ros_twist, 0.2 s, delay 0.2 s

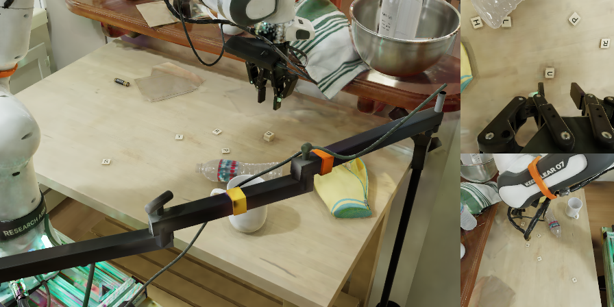R 587 -192 116, -1 0 -100, 10 100 0, 44. Camera -375 -796 811, 64 48 -60, 60 -80 0

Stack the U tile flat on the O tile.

finished: true
